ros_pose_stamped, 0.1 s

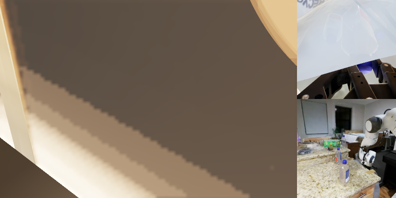R 481 -185 -193, 4 26 -96, -97 24 2, 30. Camera -228 887 739, 48 -68 -55, -82 -58 0
pose: {position: {x: 0.4810, y: -0.1852, z: -0.1935}, orientation: {x: -0.608, y: 0.782, z: 0.092, w: 0.099}}
gripper: {position: 0.0302}

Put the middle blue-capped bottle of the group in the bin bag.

pose: {position: {x: 0.5007, y: -0.1895, z: -0.2040}, orientation: {x: -0.610, y: 0.782, z: 0.081, w: 0.099}}
gripper: {position: 0.0000}
